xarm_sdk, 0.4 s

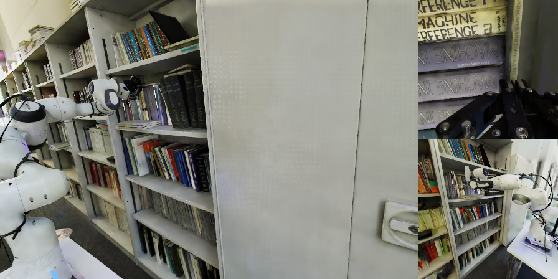R 772 322 700, 100 -1 1, -1 1 100, 7. Camera -116 -828 621, 78 58 -22, 58 -81 -9
arm.set_servo_cartesian([771.9, 322.3, 700.2, 89.5, 0.6, 89.4])
arm.set_gripper_position(69)

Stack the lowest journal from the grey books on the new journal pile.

arm.set_servo_cartesian([773.0, 322.6, 698.3, 89.8, 0.3, 88.9])
arm.set_gripper_position(0)
